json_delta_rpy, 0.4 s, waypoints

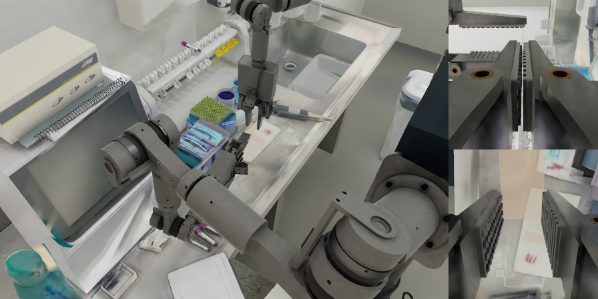R 407 -47 218, 1 -1 -100, 99 16 1, 25. L 398 14 206, 16 -99 -1, 1 1 -100, 1. Camera 15 649 961, 39 -55 -73, -82 -58 0

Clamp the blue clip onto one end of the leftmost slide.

{"right": {"position": {"x": -0.2, "y": -0.3, "z": 0.0}, "rotation": {"roll": 0.0, "pitch": 0.0, "yaw": -0.3}, "grip": 0.50}, "left": {"rotation": {"roll": -0.4, "pitch": 0.4, "yaw": 0.2}, "grip": 0.00}}
